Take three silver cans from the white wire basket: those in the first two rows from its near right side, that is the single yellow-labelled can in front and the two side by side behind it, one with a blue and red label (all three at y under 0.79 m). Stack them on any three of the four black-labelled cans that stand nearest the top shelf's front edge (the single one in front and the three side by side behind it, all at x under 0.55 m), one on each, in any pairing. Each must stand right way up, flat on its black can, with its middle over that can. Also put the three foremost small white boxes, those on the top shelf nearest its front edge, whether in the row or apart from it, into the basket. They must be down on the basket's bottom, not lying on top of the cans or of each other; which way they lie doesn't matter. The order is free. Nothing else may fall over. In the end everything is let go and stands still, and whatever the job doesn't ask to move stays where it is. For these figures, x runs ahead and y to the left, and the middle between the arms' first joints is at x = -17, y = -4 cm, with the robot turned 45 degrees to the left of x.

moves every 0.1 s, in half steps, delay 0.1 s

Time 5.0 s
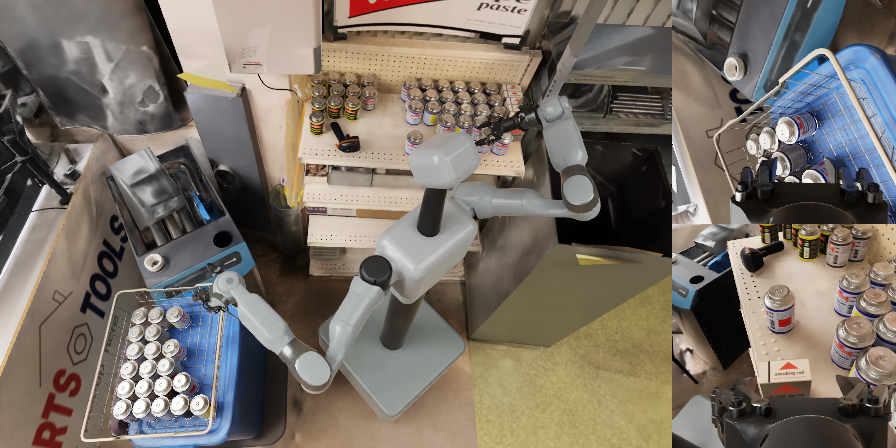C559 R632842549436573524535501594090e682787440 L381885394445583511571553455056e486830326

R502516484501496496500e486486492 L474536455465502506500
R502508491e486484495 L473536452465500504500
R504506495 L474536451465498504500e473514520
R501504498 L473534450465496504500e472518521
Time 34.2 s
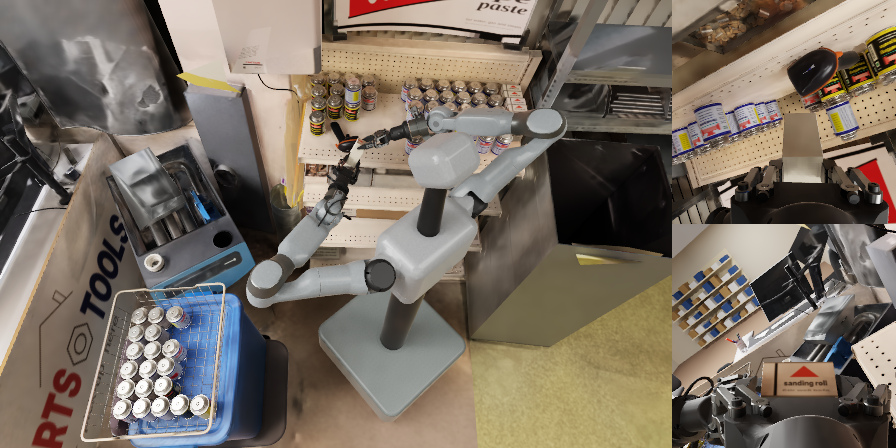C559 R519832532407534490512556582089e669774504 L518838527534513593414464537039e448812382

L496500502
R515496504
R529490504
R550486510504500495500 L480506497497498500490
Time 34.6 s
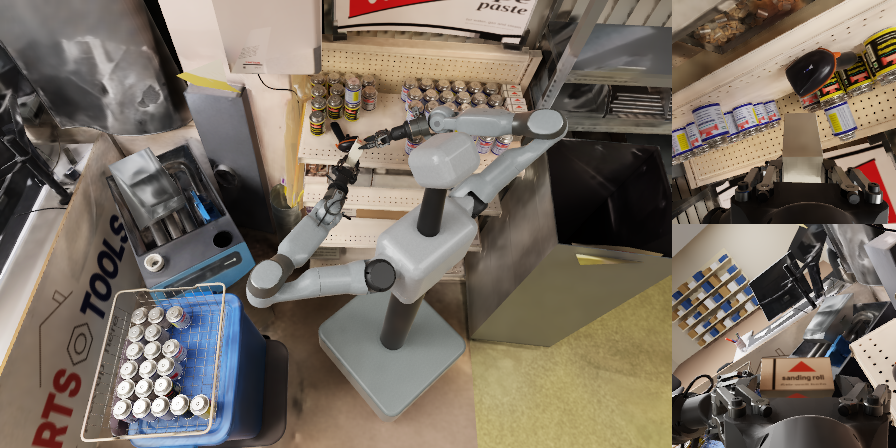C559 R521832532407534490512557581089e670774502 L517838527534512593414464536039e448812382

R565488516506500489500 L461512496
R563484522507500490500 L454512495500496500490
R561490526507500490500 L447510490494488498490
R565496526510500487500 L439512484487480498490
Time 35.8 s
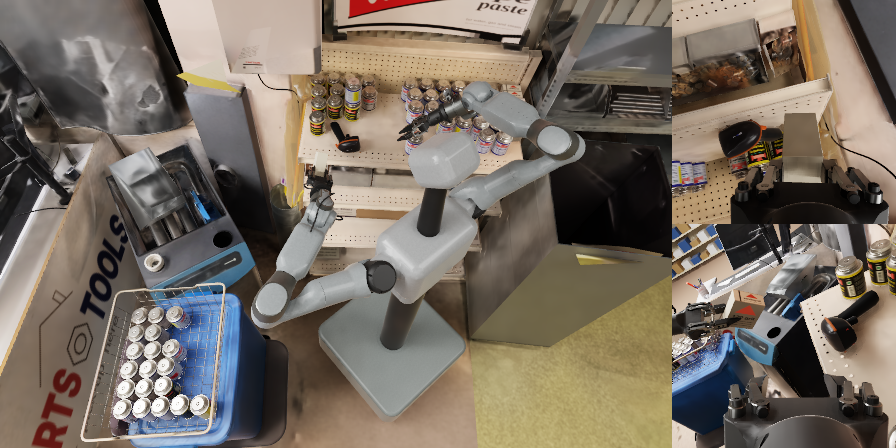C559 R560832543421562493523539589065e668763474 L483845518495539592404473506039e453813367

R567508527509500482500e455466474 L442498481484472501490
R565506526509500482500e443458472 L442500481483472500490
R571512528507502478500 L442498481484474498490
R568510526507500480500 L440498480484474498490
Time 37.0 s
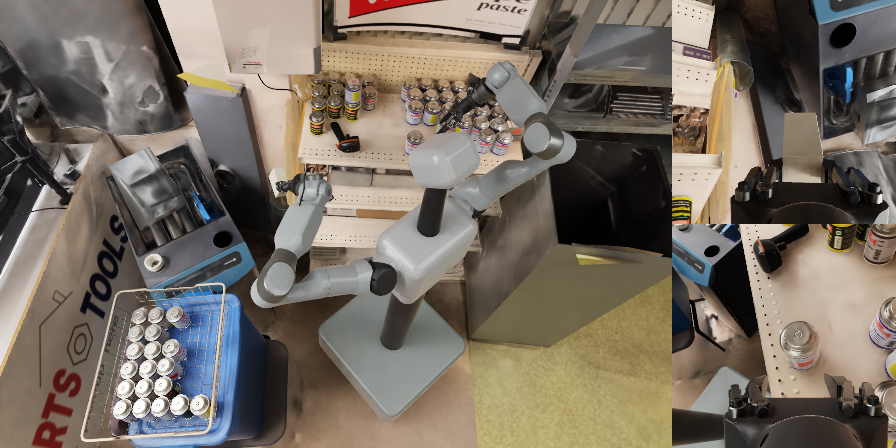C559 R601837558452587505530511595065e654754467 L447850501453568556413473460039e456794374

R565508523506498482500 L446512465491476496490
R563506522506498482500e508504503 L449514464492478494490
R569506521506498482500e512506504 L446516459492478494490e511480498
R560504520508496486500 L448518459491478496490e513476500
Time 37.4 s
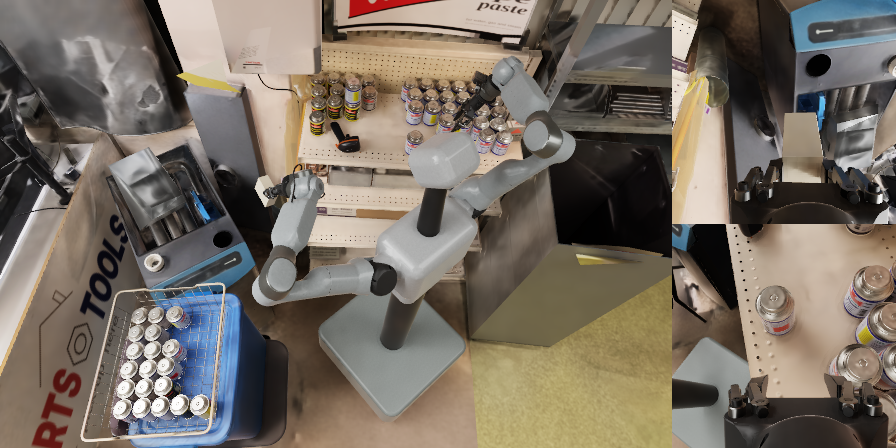C559 R617839563465593509528501596065e654754467 L435854492447574541421473446039e458790375

R563504519508496486500 L448516459494478495490
R567504520506496485500 L448520456495478494490
R564504521505496486500 L451520456495480494490
R566506519504494485500 L454520455496480495490
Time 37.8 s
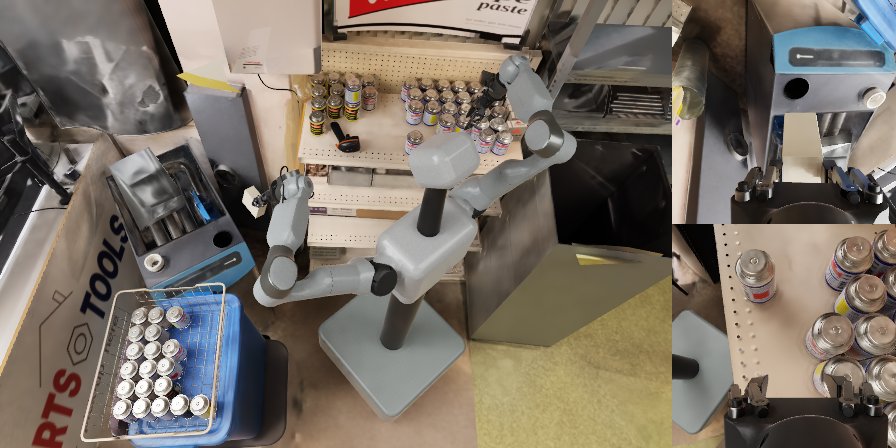C559 R628840567474596513525494597065e655754468 L426858485444578530428473436039e459789374

R568508519504494485500 L453522452498480493490e508496486
R564508518504496485500 L456522455498482493490e510492487
R567506517504494485500 L456520452499482494490
R568506519502492487500 L456524449499482494490
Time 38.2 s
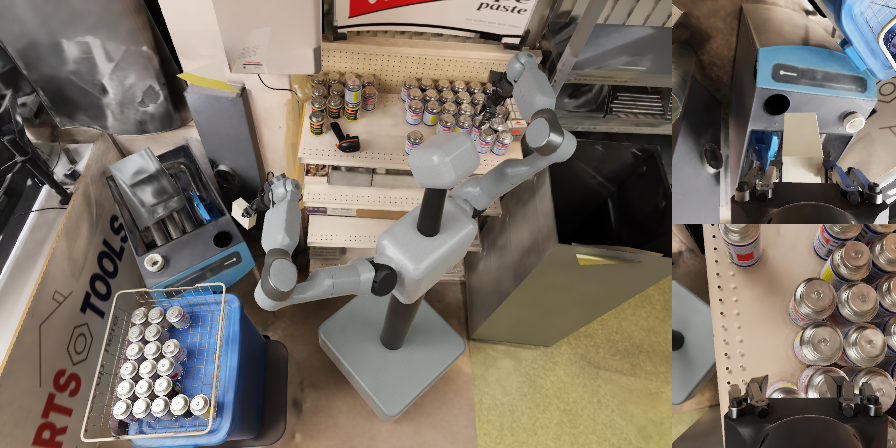C559 R642841571484597515520488597065e655755470 L417862475444580521436475428039e460790371

R565506516501492488500 L459524452500482493490
R566506515501490488500e494496521 L460524453500484493490
R569504514498490489500e492496524 L458524449500484493490e507508478
R570504513498492489500 L460524450500484493490e507504480
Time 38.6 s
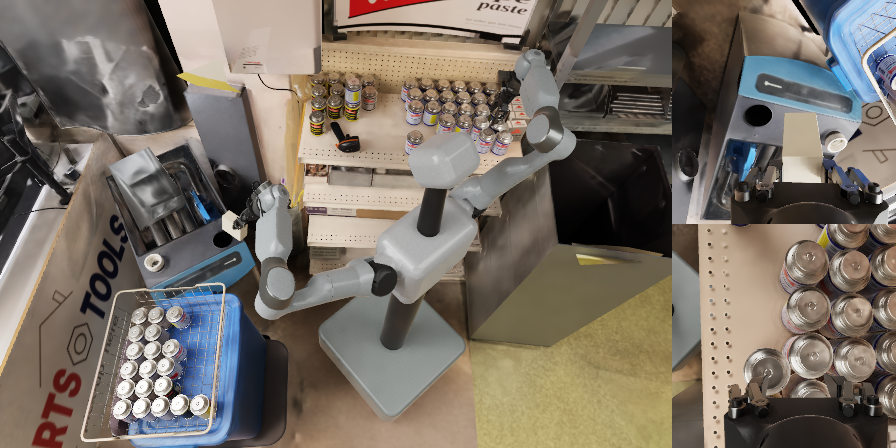C559 R655841574490598516511485598065e656755472 L408868465446583514444478420039e459794366

R568504513497490490500 L461524448502484494490
R570504513497488490500 L462528447504484495490
R569504514497488490500e493500532 L463526450504486495490
R562506511497490490500e486496532 L464526451503486492490
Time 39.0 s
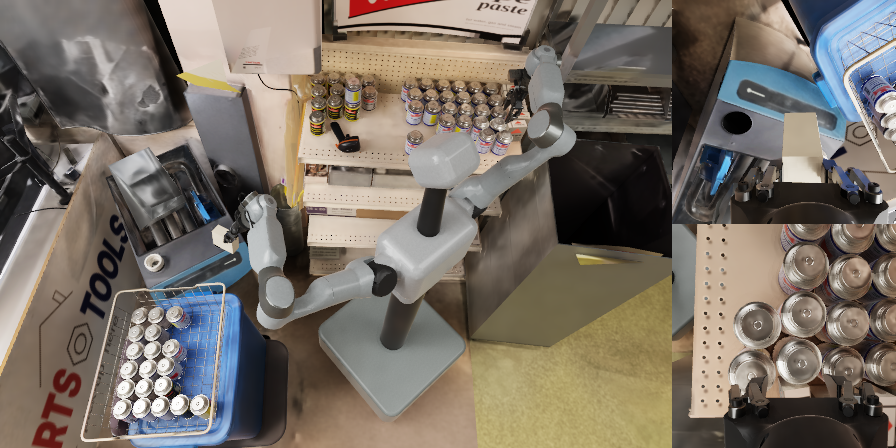C559 R670841577496599514501486599065e658756477 L400873455449585510452481414039e460798361

R562504511497492490500 L462526447503486492490e508516476
R557504510499492492500 L464526448504486495490e508512479
R535504506498496496500 L464526448504486495490
R516502502e476488519 L464530448505486494490
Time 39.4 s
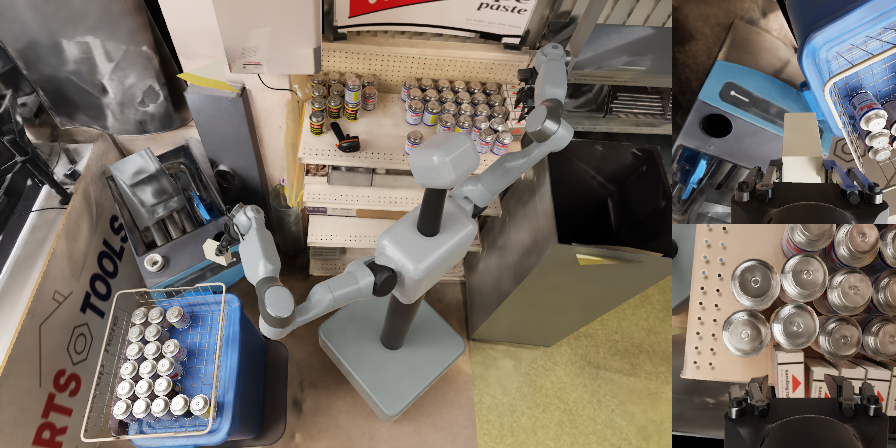C559 R681842579501599513494487599065e657756482 L392880443452588507462486409039e461803356

R509502502498498499500e465484516 L464528451504486495490
R512500497 L466530452504486495490e505514486
R504498498 L464532451505486494490e504510488
L464530448504486495490
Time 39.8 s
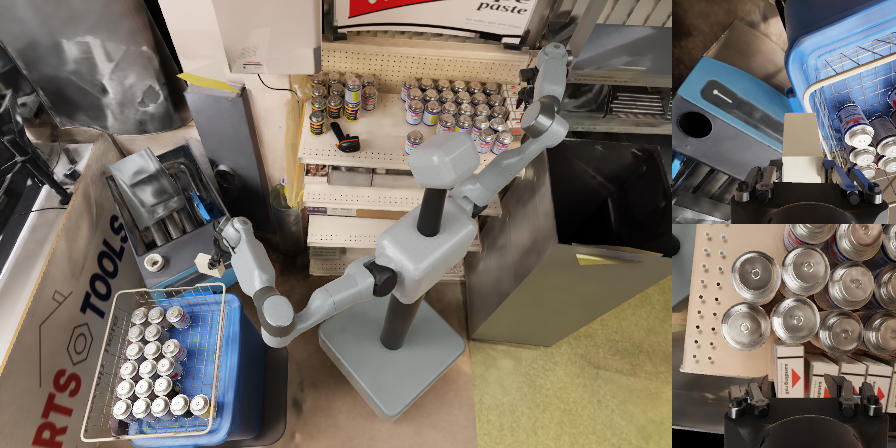C559 R682842580501599513493487599065e653755485 L385886433455589505470490405039e462809352

Re473488510 L466532449502486494490
Re467486510 L467536450503486492490
R505500496 L467536450504486495490
L469540452504488495490e501498498
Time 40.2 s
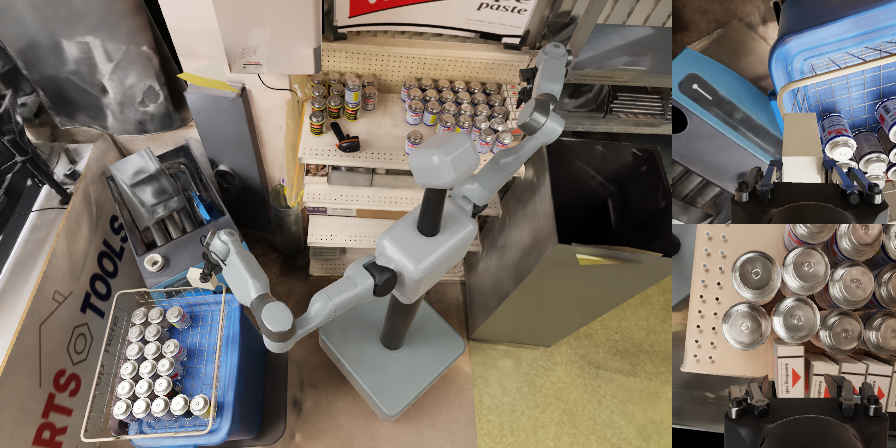C559 R683842580501599513493488599065e651754486 L378894422458591502480493402039e462812350

L469540454505488494490e499486504
Re477490508 L468536449501486496490
Re476490509 L474546455501488496490
R504500498 L478556459502490494490
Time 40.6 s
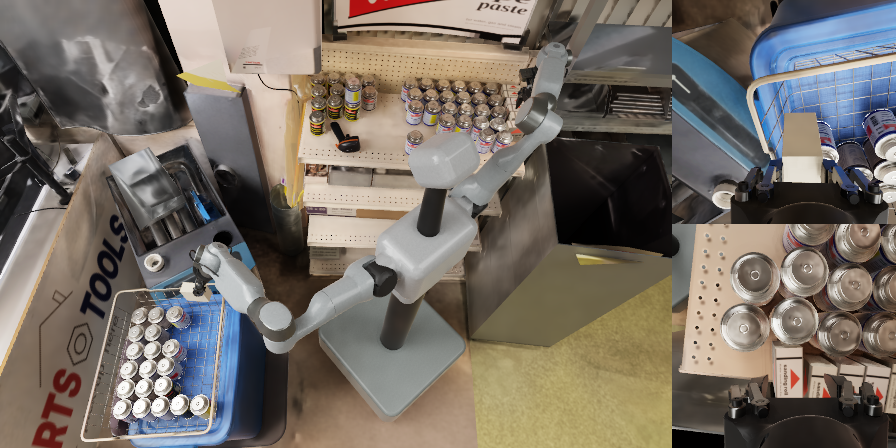C559 R682842580501599513493487599065e649753486 L373901415461592501487496401039e462812350

L479552462504490495490e493494512
L488556473501492498490e491490516
L497564480
L507566488500498497490
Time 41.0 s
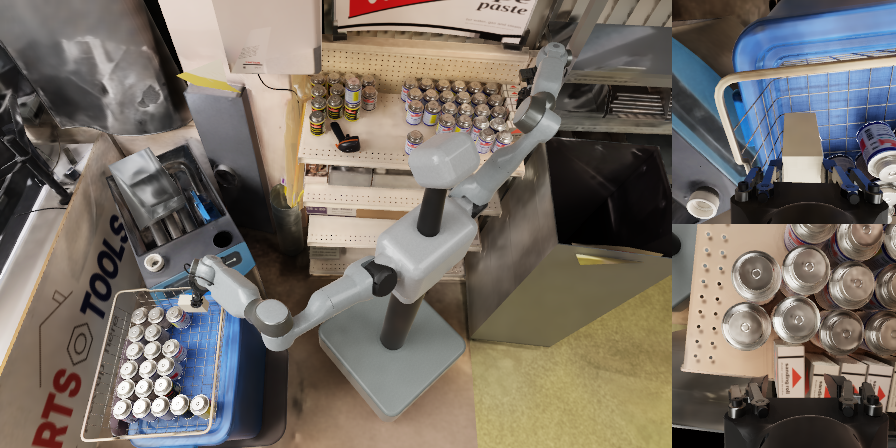C559 R682842579501599512493488599065e648753487 L370913409463593500493498400039e460813353

Re485494504 L506560495
Re484494505 L505558496e487498520
L505536496e491492518
L504526498
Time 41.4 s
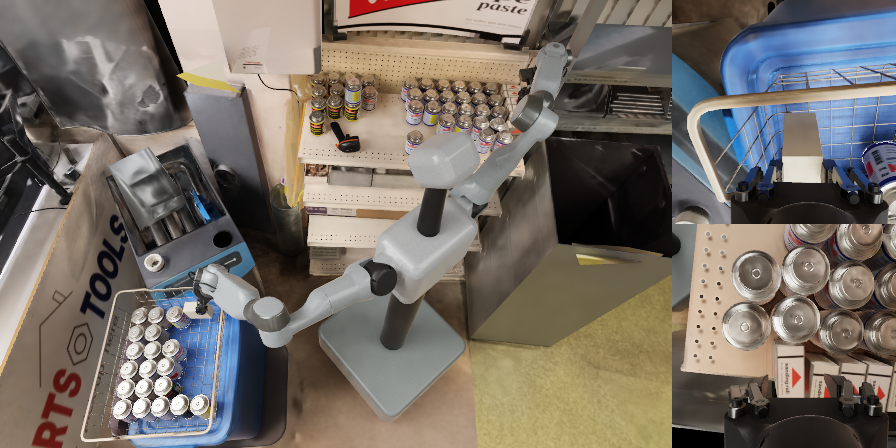C559 R682842580501599512493488599065e646752488 L371925407464593500494498400039e458814355

L503528502
L507532500
L504526501
L502518501
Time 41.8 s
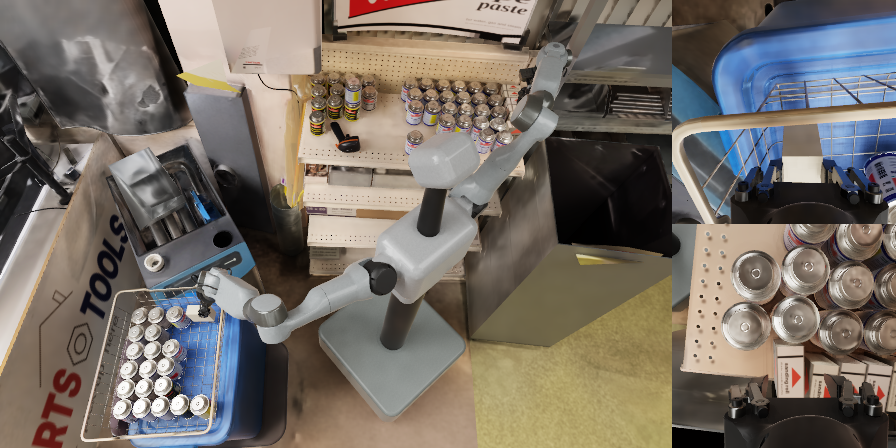C559 R682842580501599513493488599065e646752488 L372931407464593500494498400039e457814358

L500514503
L500512503
L500512503
L500512503
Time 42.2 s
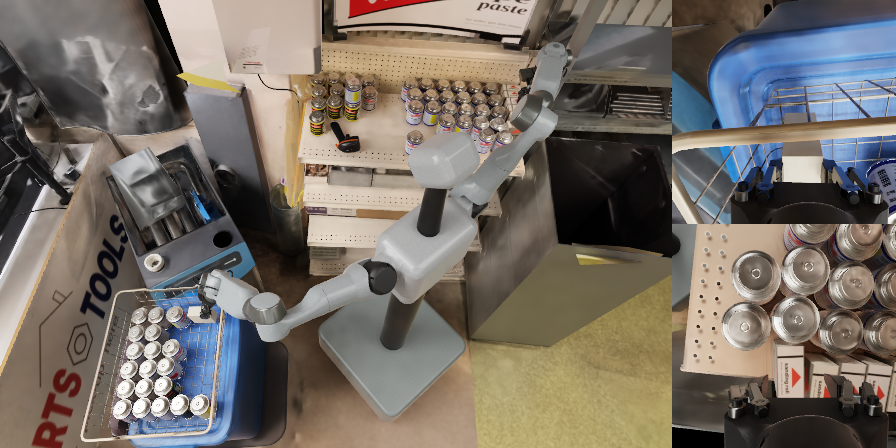C559 R682842580501599513493488599065e646752488 L372934407464593500494498400039e456815359

L500508503
L500506503
L499506504
L499504504500500500517
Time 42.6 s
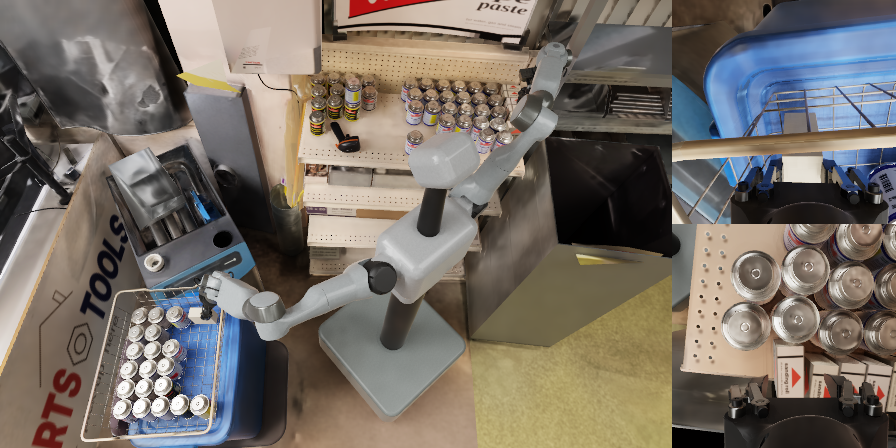C559 R682842580501599513493488599065e646752488 L373936406464593500494497400039e455815360

L500500503500500500517
L499498504502500501515
hold
hold
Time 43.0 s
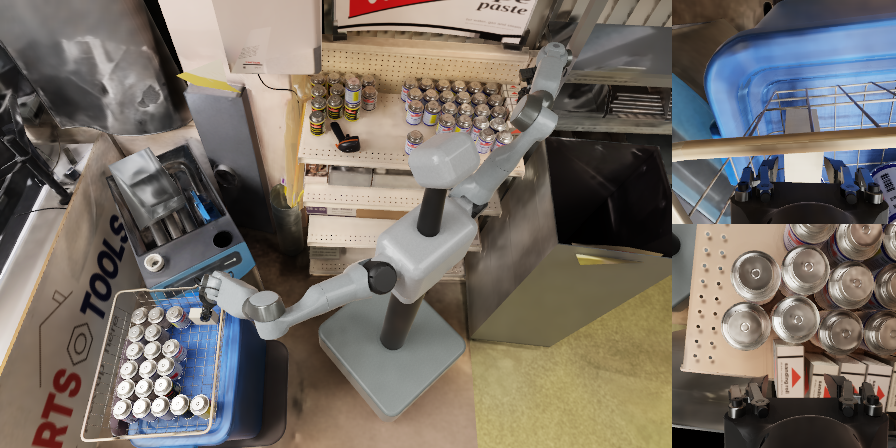C559 R682842580501599513493488599065e646752488 L372937407463593500494498400055e455815360

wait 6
L500486500
L497470500
L490442500
L488420499497498500500
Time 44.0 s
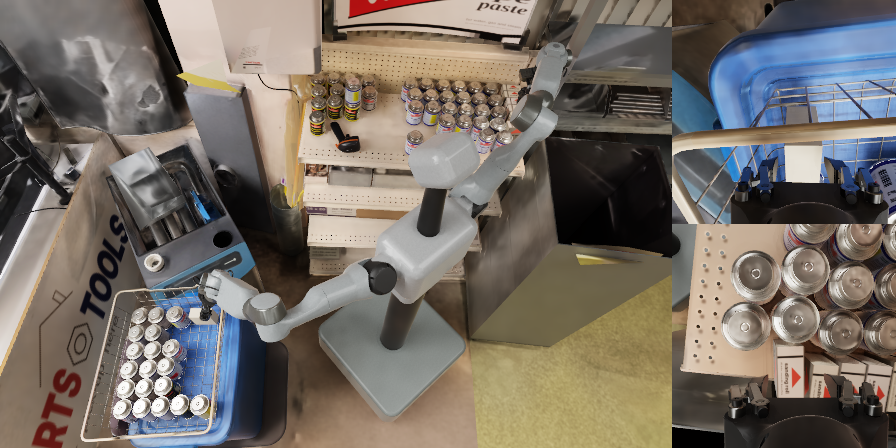C559 R682842580501599513493488599065e646752488 L372932407464593500494498400055e456814358

L488420479492484504500
L493432460486474505500
L500452450483472502500
L498462449482472504500
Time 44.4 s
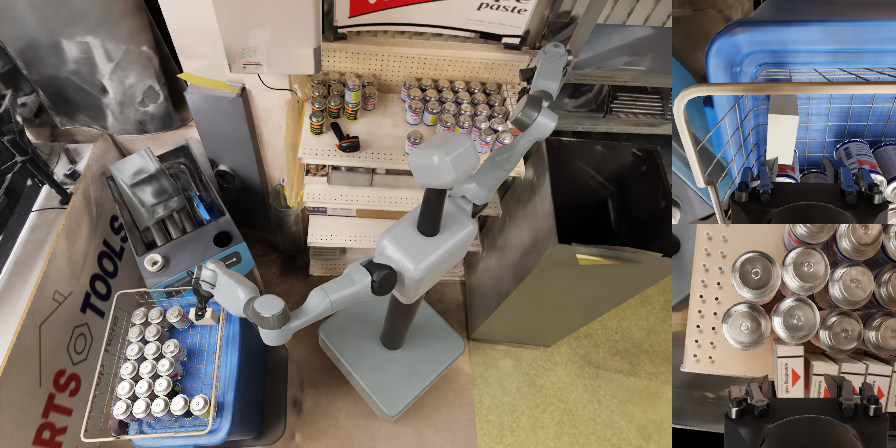C559 R682842580501599513493488599065e646752488 L371918400463592488507490401055e459811356

L499470444482470504500
L502474444482470504500
L500476443481470506500
L502480441481468506500
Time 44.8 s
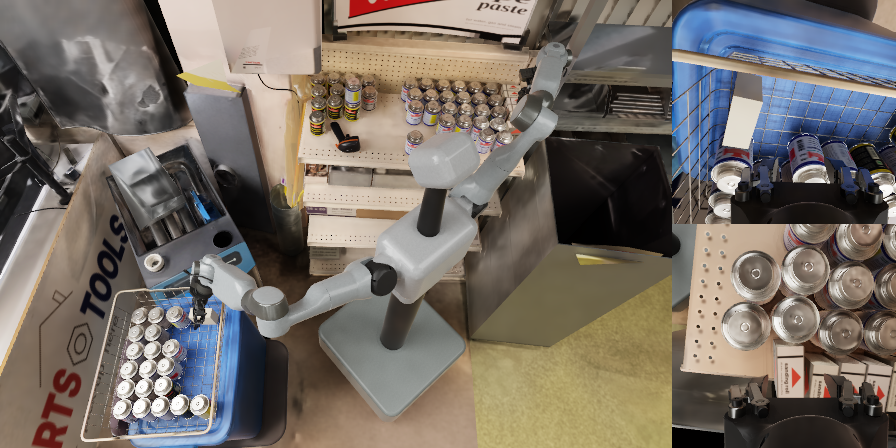C559 R682842580501599513493488599065e646752488 L372912388466588468529477407055e457807360

L501482438482468507500
L501480438482468507500
L503482440481468508500
L502482441483468510500e488484543
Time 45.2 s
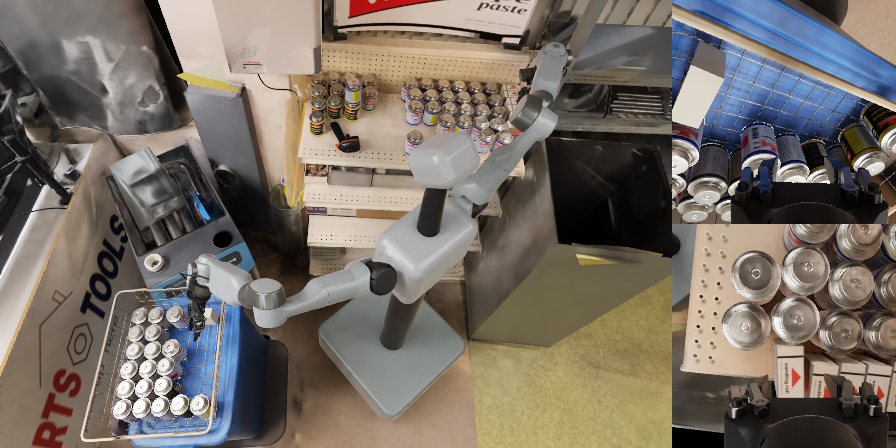C559 R682842580501599513493488599065e646752488 L372908374472580447553467422055e455805367

L506486439484470511506e489484542
L503482432483470512506
L507488433483468512500
L505488436484468515500
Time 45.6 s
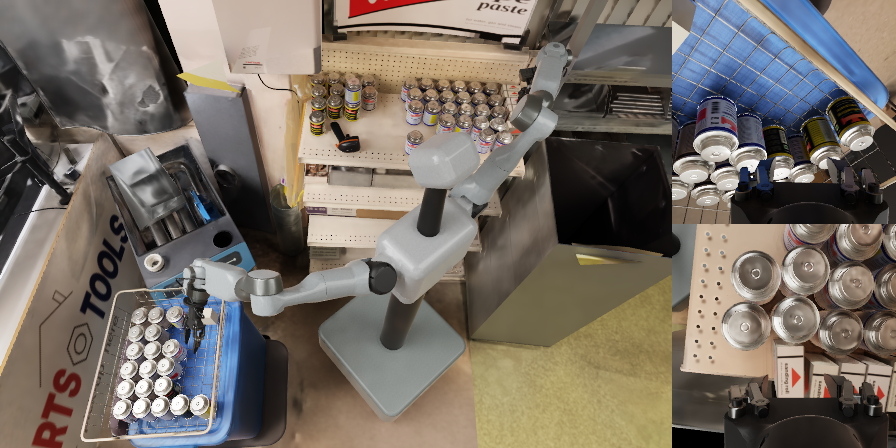C559 R682842580501599513493488599065e646752488 L374906363479573435570465438060e453803373

L506488439485472516500e490498537
L506488439485472516500e490496540
L505486434484472518500
L507492433486472519500
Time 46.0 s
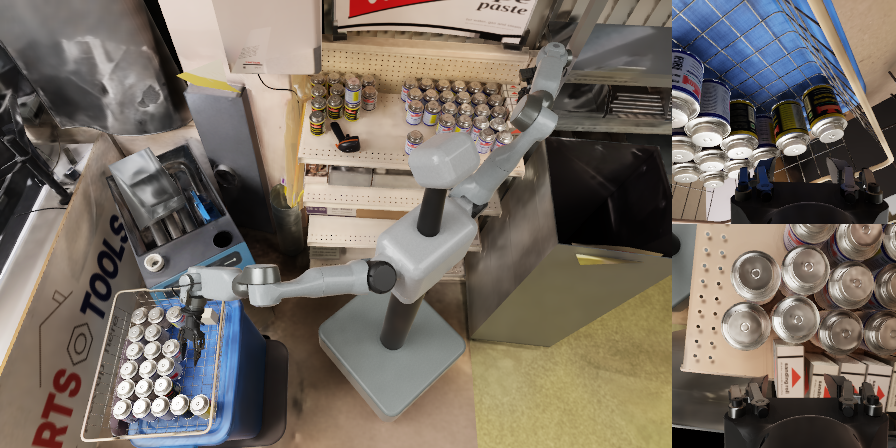C559 R682842580501599513493488599065e646752488 L375904350486563424585469458060e451804379

L509494437487472518500
L510494443488474516500e489514532
L504496461493482512500e492504534
L498490469490488510500
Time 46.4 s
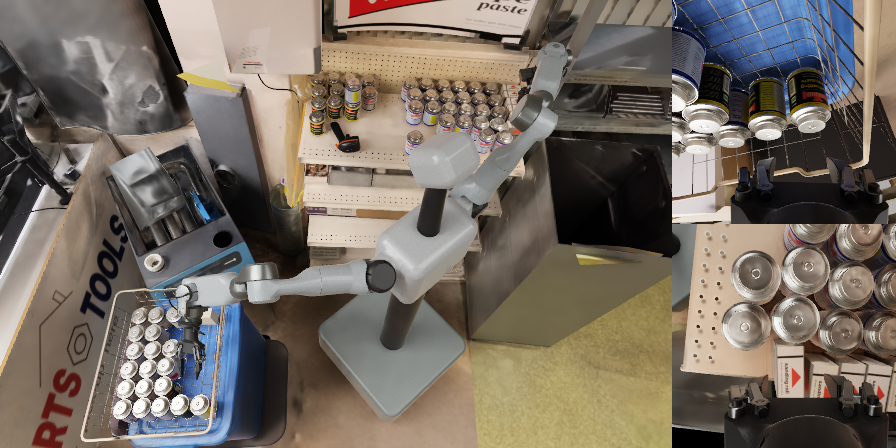C559 R682842580501599513493488599065e646752488 L377903338494556417595477477060e449808383

L502492471493488510500
L504496475494488508500
L504498478495490506500e493508522
L503500482496492505500e494506525
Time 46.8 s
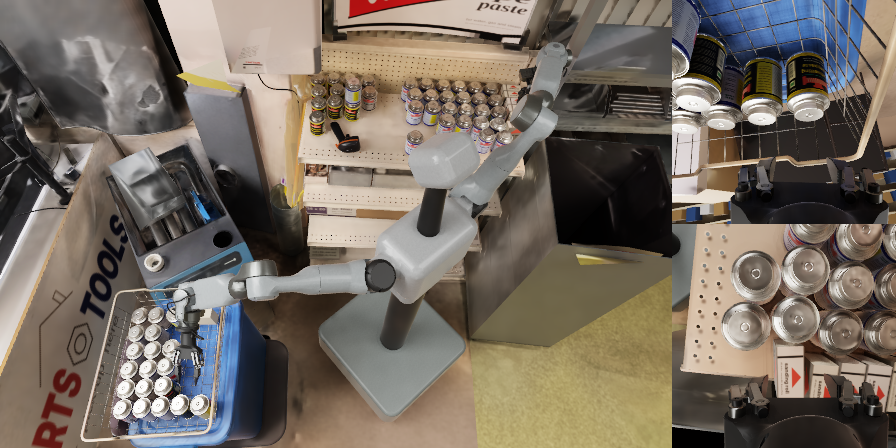C559 R682842580501599513493488599065e646752488 L378902332498551414597482486060e448809385

L497492488496496505500
L500496490496494505500
L501498488496494505500
L502498487496494505500
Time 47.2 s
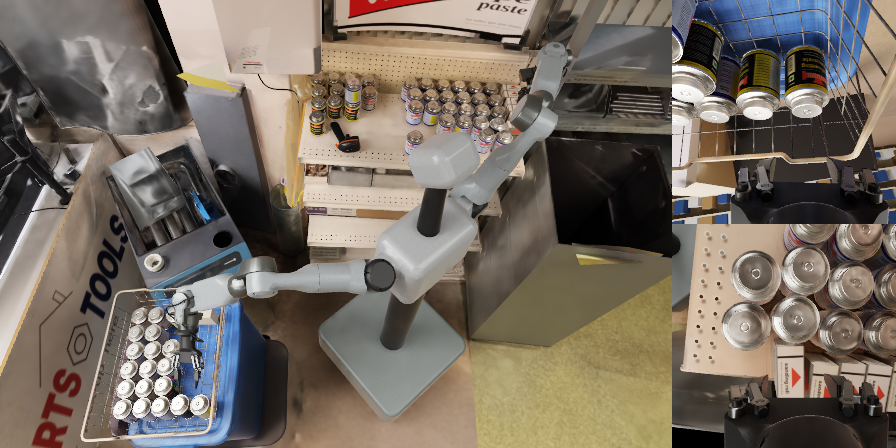C559 R682842580501599513493488599065e646752488 L378901329500549413598485491060e447811389

L502500491499494504500e496504525
L501502496e496502525
L495492496
hold
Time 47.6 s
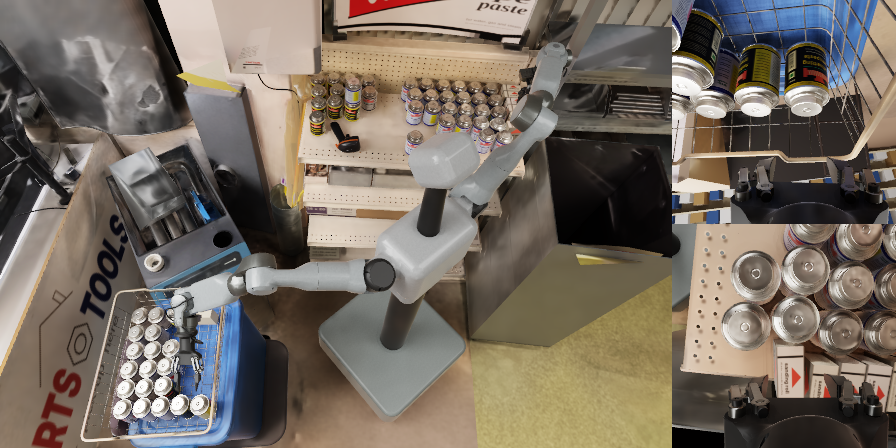C559 R682842580501599513493488599065e646752488 L378901328501548413599487494060e446812391

hold
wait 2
R493512500496500499494 L502514497496494499500
R486522499490500500494 L506526489493486500500
R478544499486498502500 L507546480490482500500
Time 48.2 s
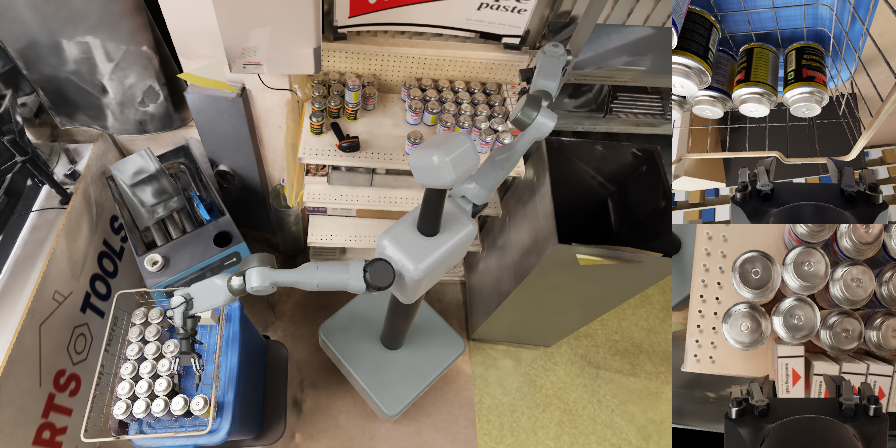C559 R682843579502599511493489599062e646752489 L379903327504547412599486498060e446816393

R479558502484498501500 L507558478488480503500e489628534
R478560499484498501500 L507556478488482503500e500638527
R486548499492498501500 L497540480492494501500
R494538498 L496534485
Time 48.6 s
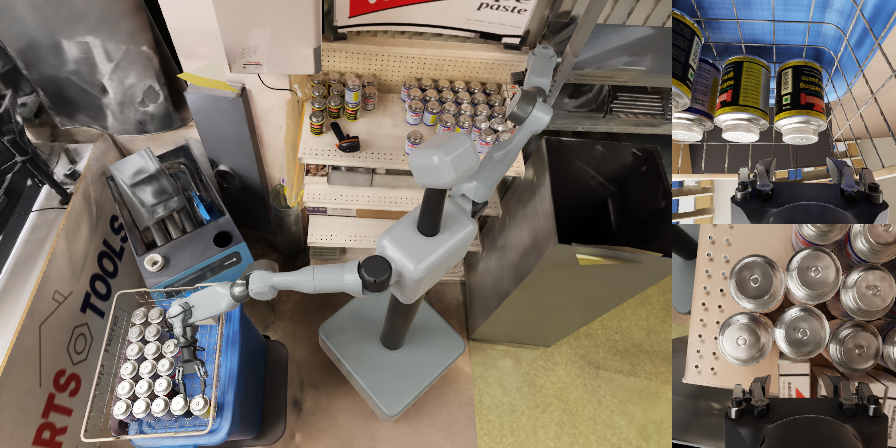C559 R679852580501600502492498600060e645754496 L382915323516541410598486511060e444838398

R498532496 L503532490
R499532494e494504515 L504530491
R501524496e492502514 L502520494
R499516494 L500510497
